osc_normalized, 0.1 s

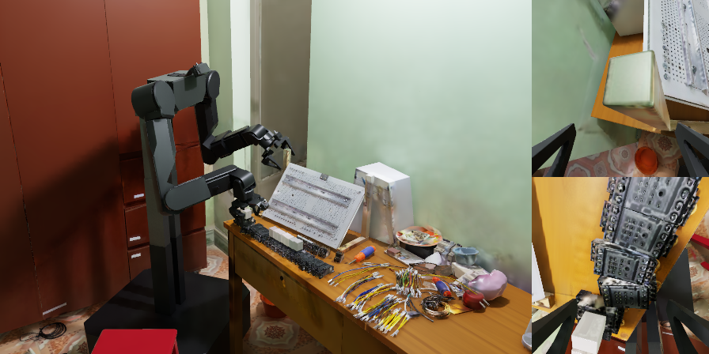R 317 -85 53, 4 17 -98, -35 -92 -17, 88. L 373 216 205, 78 -3 -62, -35 -85 -39, 99. Camera 970 -1741 874, -31 89 -34, 94 33 0

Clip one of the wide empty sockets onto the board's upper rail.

[-0.001, 0.001, -0.001, 0.000, 0.000, 0.000, -0.75, 0.000, 0.000, 0.000, 0.000, 0.000, 0.000, -0.97]
